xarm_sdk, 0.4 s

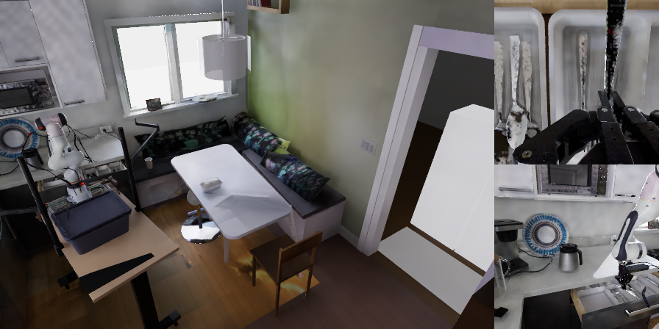R 395 -85 -50, -14 2 -99, 21 98 -1, 8. Camera -2509 386 1583, 63 -58 -52, -68 -73 0
arm.set_servo_cartesian([395.3, -85.5, -50.0, -179.7, -8.1, 167.8])
arm.set_gripper_position(77)

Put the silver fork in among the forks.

arm.set_servo_cartesian([423.9, -88.1, -115.6, -180.3, 9.4, 168.4])
arm.set_gripper_position(0)
